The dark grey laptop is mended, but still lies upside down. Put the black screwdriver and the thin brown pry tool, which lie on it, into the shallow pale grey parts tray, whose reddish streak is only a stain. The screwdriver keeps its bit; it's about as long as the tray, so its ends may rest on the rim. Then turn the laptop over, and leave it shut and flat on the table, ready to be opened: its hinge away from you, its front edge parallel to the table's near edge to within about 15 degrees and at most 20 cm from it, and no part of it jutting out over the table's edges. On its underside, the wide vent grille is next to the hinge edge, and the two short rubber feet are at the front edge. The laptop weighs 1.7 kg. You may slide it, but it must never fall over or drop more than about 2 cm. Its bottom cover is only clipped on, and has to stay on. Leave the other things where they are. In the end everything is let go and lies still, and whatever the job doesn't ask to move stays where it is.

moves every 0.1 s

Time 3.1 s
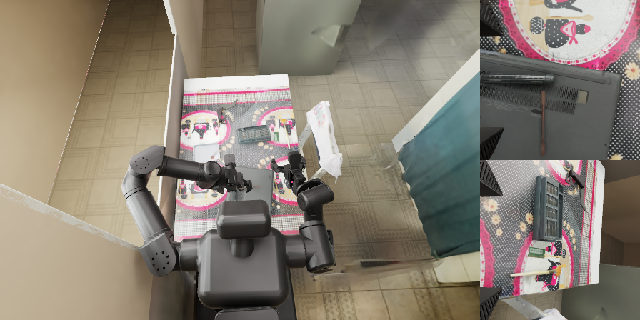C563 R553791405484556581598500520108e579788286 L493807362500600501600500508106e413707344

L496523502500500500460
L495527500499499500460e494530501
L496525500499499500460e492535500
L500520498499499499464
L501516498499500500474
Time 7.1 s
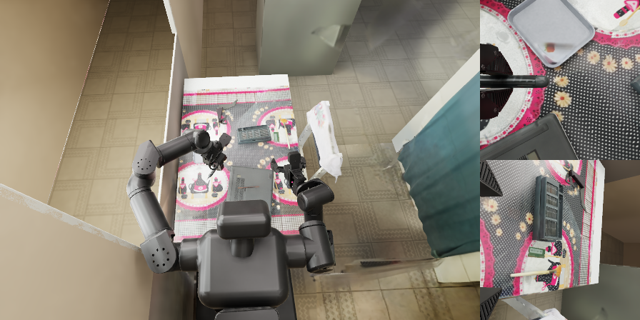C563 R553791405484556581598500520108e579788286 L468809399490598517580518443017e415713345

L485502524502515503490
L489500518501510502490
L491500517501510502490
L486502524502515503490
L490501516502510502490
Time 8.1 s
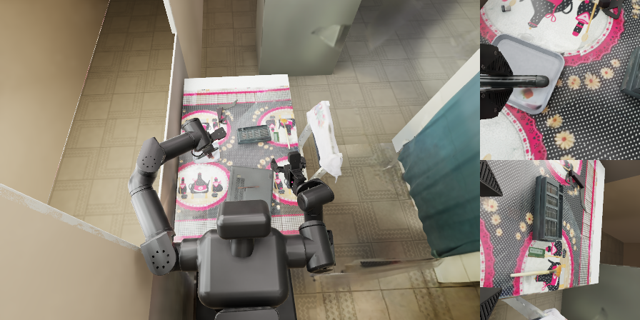C563 R553791405484556581598500520108e579788286 L454810422492595529545529416017e418709346

L484504521502510503490
L487509517502512503490
L490512520503516504490
L491510511501510503490
L495513506501508502490
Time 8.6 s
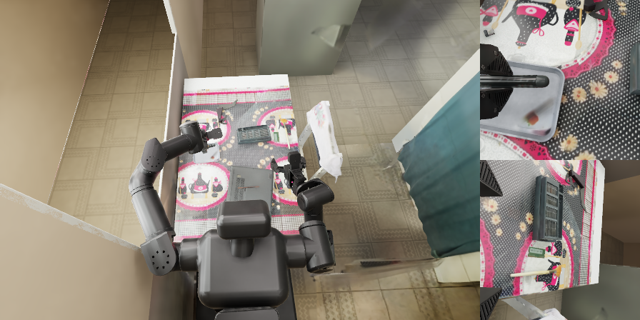C563 R553791405484556581598500520108e579788286 L449813431494594535525535410017e418710346

L498516508501510502490
L497518505500509503490
L498515505501507502490
L499509502500504501490
L498509499
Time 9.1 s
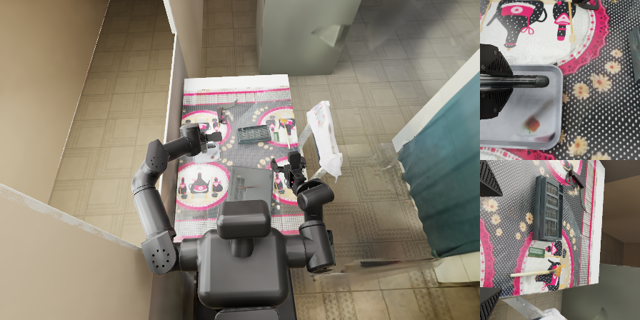C563 R553791405484556581598500520108e579788286 L448819434496593537513537408017e419713347

L500508500
L500509499
L500508500500501501490
L500508500
L500508500500502500490
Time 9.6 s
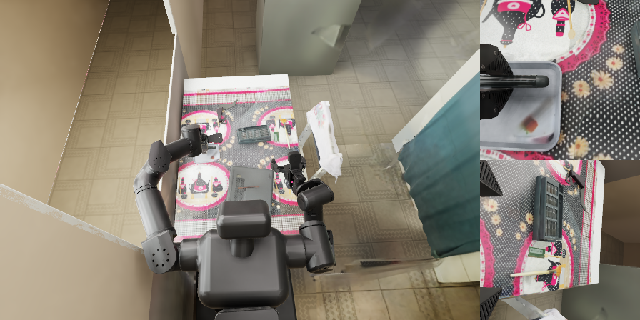C563 R553791405484556581598500520108e579788286 L449822434495593537512537408017e420715347

L499507500
L498505499500500500518
L499503499500500500518
L499502498499500500515
L500502498499500500506
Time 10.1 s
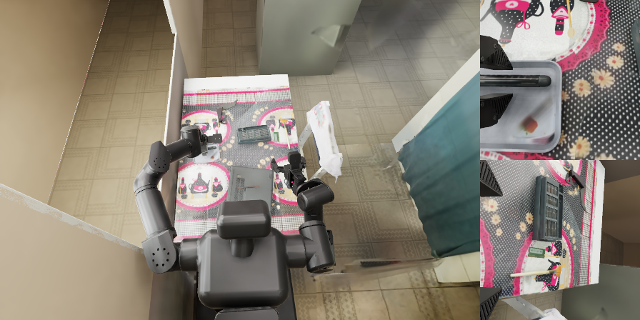C563 R553791405484556581598500520108e579788286 L448823435496593537511538408032e420716347

L500502499
L500502498
L500502499
hold
hold
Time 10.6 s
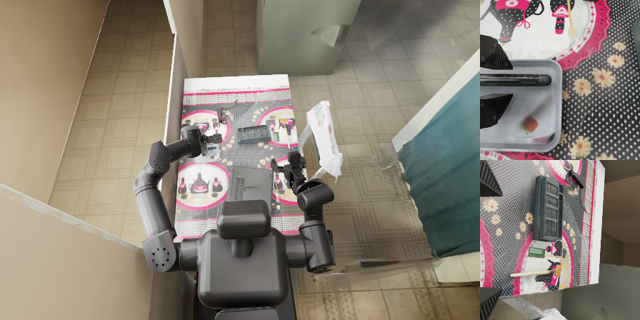C563 R553791405484556581598500520108e579788286 L448823434496593537511537408033e420716347

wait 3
L503486493
L507472486
L519463482497501500505
L531464477494502499505
L535474477495502499506
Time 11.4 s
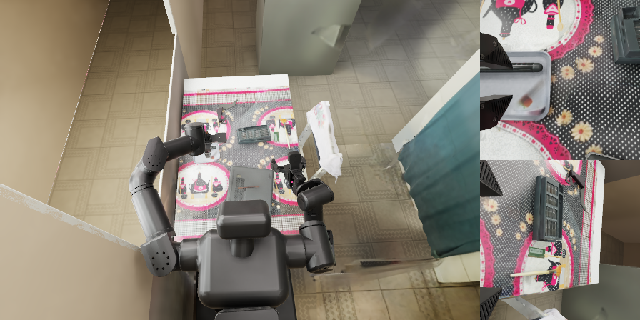C563 R553791405484556581598500520108e579788286 L456812425496595530511531405036e420706346

L530485478497501500500
L528492477496501500500
L528494477496502499500
L527496477497501499500
L526497477497501499500
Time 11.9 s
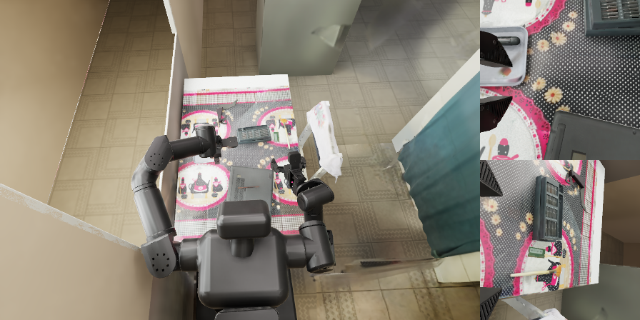C563 R553791405484556581598500520108e579788286 L470809412497597523510523403039e424702347

L528497476496501499507
L527497477496501500507
L527498477497502500505
L527499476497501499505
L527500475496501499500
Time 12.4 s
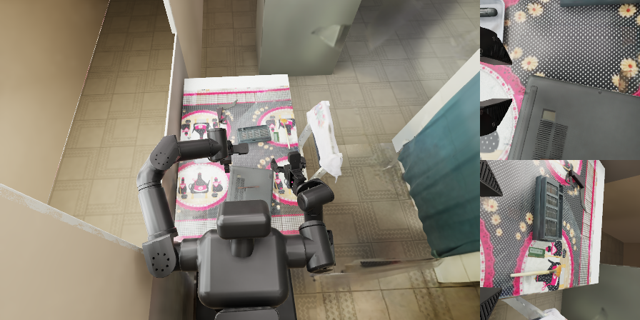C563 R553791405484556581598500520108e579788286 L483809399498599516509516402046e430702348

L527499476496502499500
L527499476496501500500
L527499475496501500500
L527499476496501499500
L526499477496501499506
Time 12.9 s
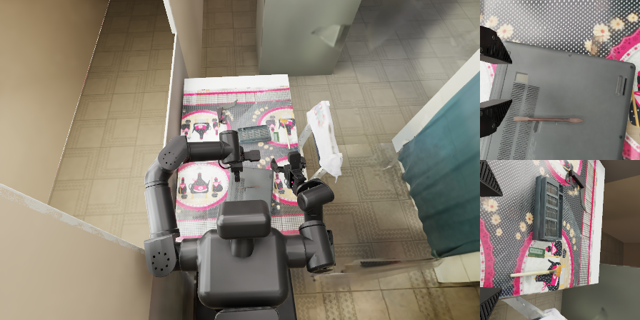C563 R553791405484556581598500520108e579788286 L495809388499600508508508401048e436703349

L524500478496501499506
L521499482497501499505e510511503
L516499487e507512502
L512499492
L509499493499500500500
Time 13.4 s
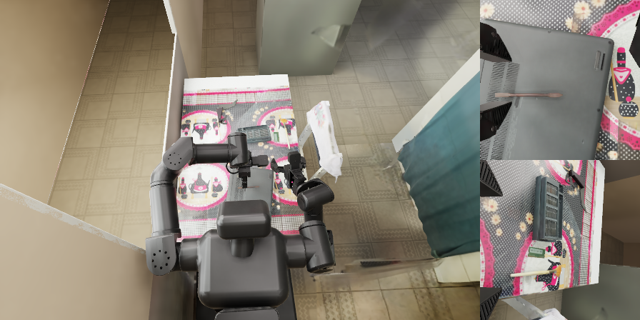C563 R553791405484556581598500520108e579788286 L504809379500600503507503400053e441706350

L508499493498500500500
L509499493
L507499495
L506499496
L506499496499500500500
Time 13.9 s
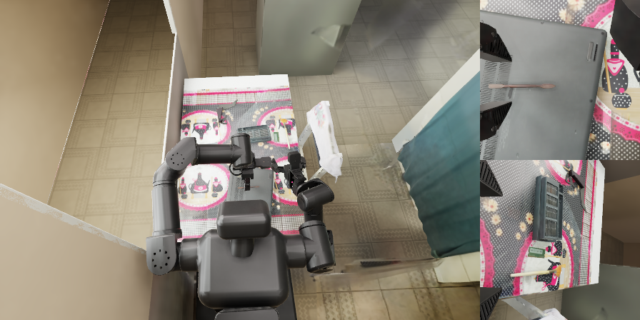C563 R553791405484556581598500520108e579788286 L508809376500600501507501400053e444707350

L505499496
L505500496
L505500497
L503499499
L501499501
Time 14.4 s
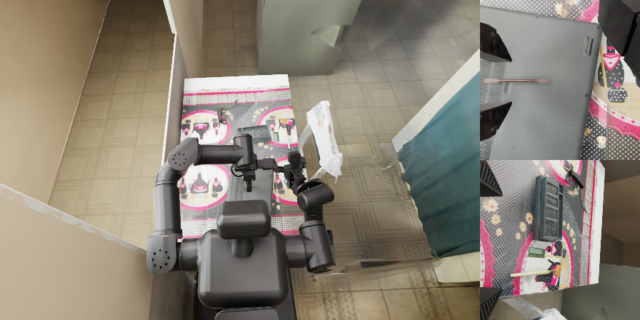C563 R553791405484556581598500520108e579788286 L509809374500600500507500400053e446708351

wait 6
L501511500499499500492
L502522500499498500492
L502525498500499500484
L501521498500499500488
L500516499499499500484
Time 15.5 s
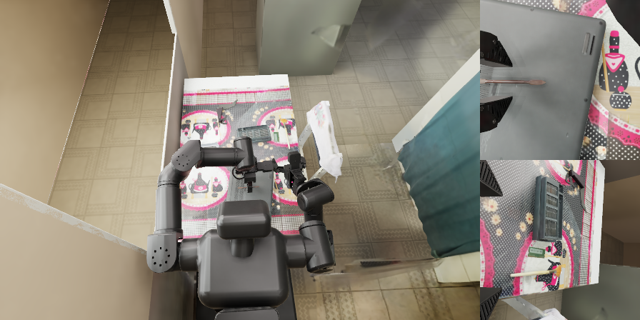C563 R553791405484556581598500520108e579788286 L510818374500600500509500400037e447713351

L500513499500500500489
L500508499500500500464
L500504498499500500469
L500501499500500500480
hold
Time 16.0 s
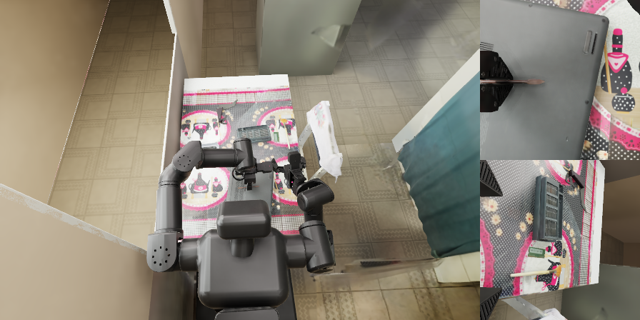C563 R553791405484556581598500520108e579788286 L510820374501600500510500400004e447715351

hold
hold
L500489500
L499478500
L498469509
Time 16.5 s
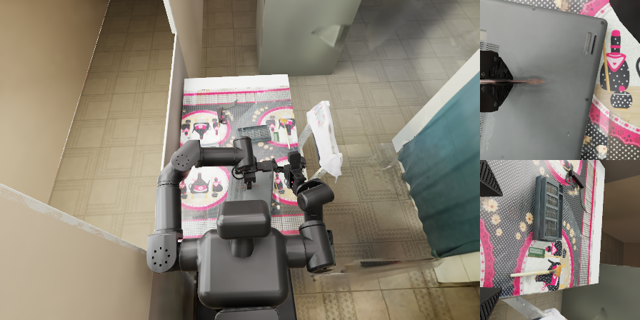C563 R553791405484556581598500520108e579788286 L510815374500600499510499400004e446712351

L496467516
L497479513
L498492507
hold
hold
L488499509
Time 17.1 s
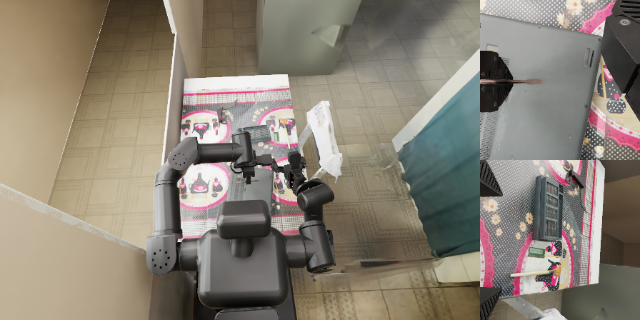C563 R553791405484556581598500520108e579788286 L508809378501600500509500400004e445707350

L476500517502500501497
L469501522504499501497
L470501520503500501497
L471501520502500501497
L471501520503500500497
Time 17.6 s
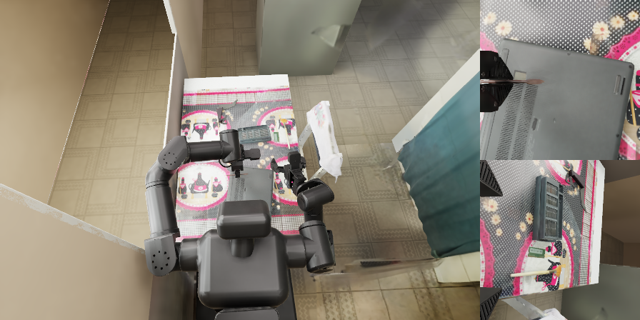C563 R553791405484556581598500520108e579788286 L494809389500600505509505401004e436705350

L470501521503499500497e478501497
L470501520502499501497
L472502518502500500497
L470502520503499500497
L470501520503499501497
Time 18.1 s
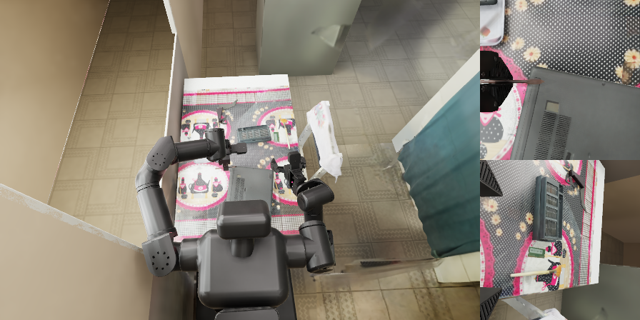C563 R553791405484556581598500520108e579788286 L479810399499600510510510401004e426705348

L471501520503499501497
L470501522503499500497
L470501521503499500497
L469501521
L469501521502499501497
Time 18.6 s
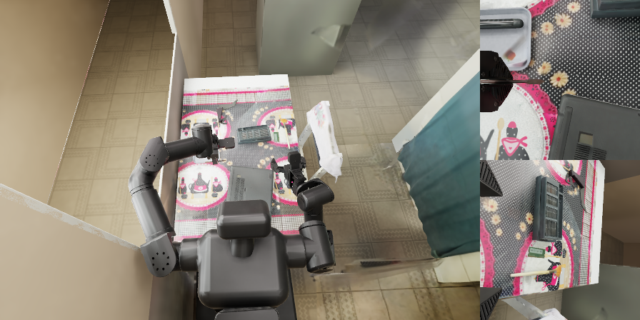C563 R553791405484556581598500520108e579788286 L464811409499599514510514402004e419705346

L469501522503499501497
L473505522503499500497
L474510524503499500497
L476513520503499501497
L485516515
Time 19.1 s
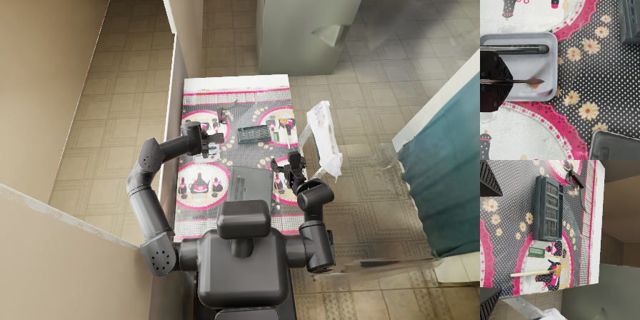C563 R553791405484556581598500520108e579788286 L452814420498598520511520403004e417709346

L494517512502499500497
L498516509
L498513507
L499510507501500500497
L499509503
